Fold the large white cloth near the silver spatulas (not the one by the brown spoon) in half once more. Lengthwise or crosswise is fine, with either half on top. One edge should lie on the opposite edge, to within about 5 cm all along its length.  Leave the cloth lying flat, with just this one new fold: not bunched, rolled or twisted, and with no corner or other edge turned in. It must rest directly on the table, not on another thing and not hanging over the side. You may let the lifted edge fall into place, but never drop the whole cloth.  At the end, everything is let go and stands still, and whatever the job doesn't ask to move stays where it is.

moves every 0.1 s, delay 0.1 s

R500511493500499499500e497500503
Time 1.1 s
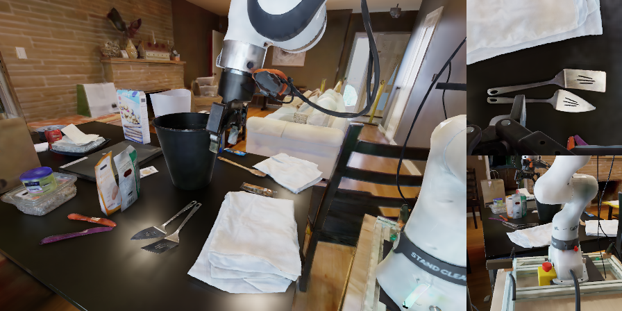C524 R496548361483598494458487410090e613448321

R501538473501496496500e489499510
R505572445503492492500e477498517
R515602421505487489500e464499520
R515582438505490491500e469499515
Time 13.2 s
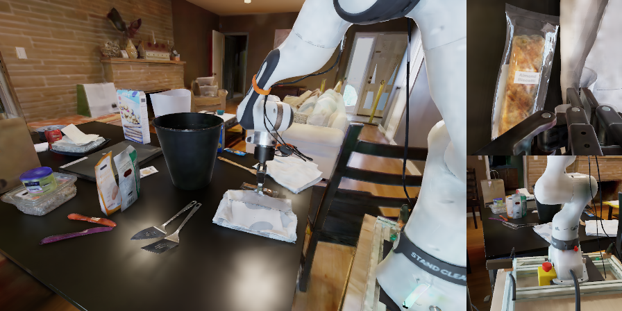C524 R530611415494594468478467408008e565466357

R496498497
R498498498
R499498498
hold
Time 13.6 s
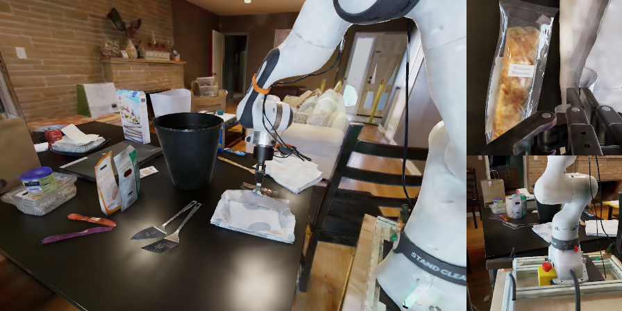C524 R529611414493594467479466408008e565466357

hold
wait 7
R501499499500500500517
R501499499500500500517
R501499499500500500517
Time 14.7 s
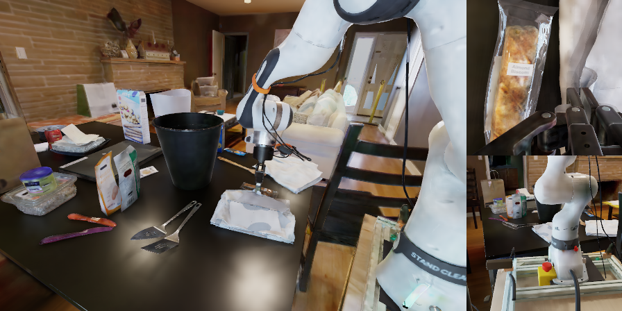C524 R529611414492594467479466409018e565466357

R501499499500500500507
hold
hold
R502500499
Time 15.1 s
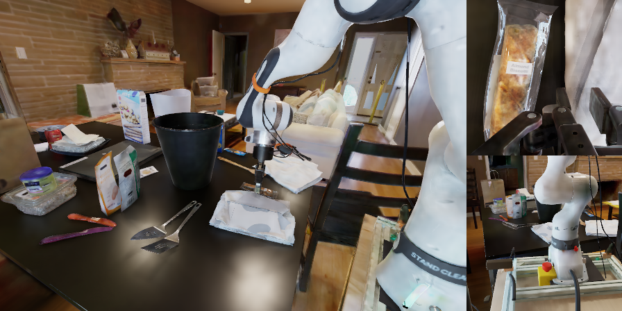C524 R529611414492594467479466409025e565466357

R502500500
hold
hold
hold
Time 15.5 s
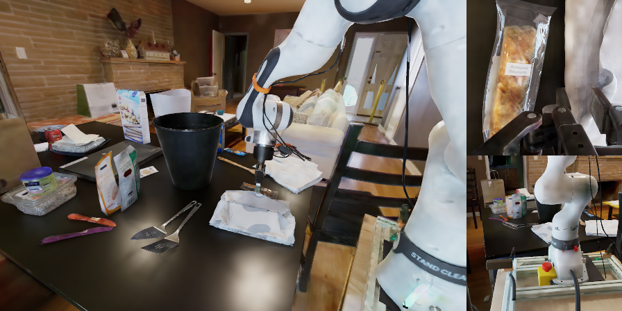C524 R529611414492594466479465409025e565465357

R502483500500500500522
R503465500500500500522
R507444499500500500540
R509429497500500500540
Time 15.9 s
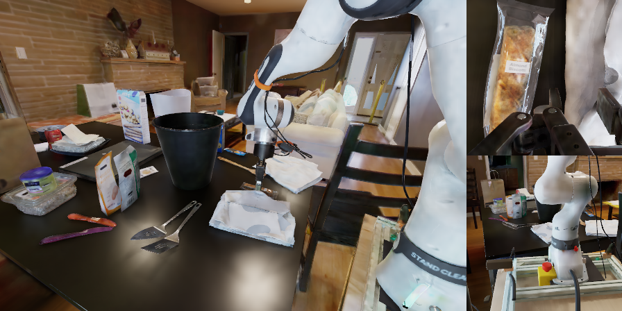C524 R530605415492594466480465408047e570462355

R512425494501501500540
R515427492501501500532
R512450492501501500523
R508473493500501499513
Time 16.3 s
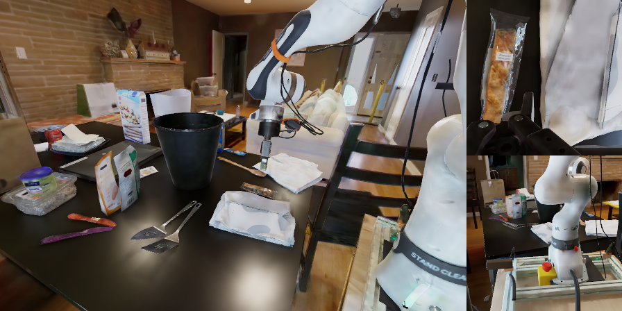C524 R533583414491594466480465408086e582455350

R504491495
R502502498501501497500
R501504501501501496500
R501503503501501496500
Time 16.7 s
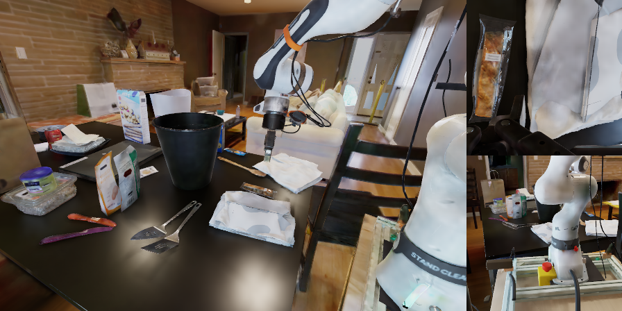C524 R534580412490593465480464409090e588452347

R500502505502500497500
R500502505
R499502506
R499501506
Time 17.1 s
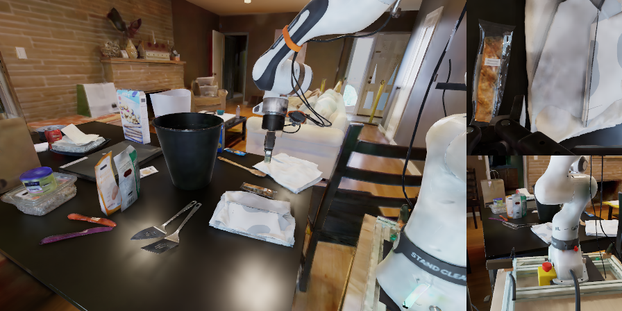C524 R534581412492594466479465409090e588452347

R499501506
R499501505
R498502503
R499502501
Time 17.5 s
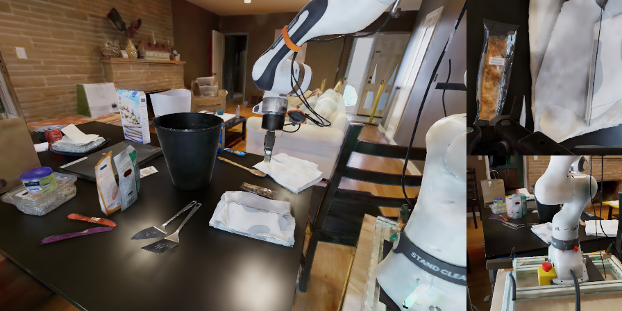C524 R534581413493594467479466408090e587452347

hold
hold
hold
hold
